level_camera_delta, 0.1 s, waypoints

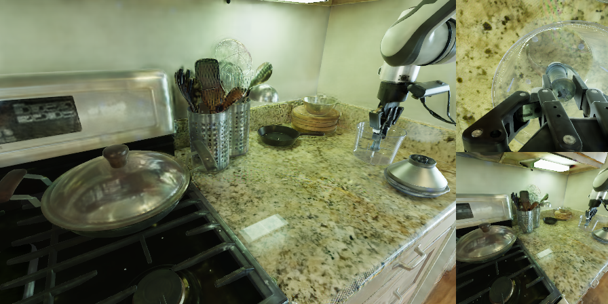R 480 283 679, 0 100 0, -88 0 -47, 28. Camera 366, 0 45 89, 100 0 0

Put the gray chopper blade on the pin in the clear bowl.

R500510500500500500472
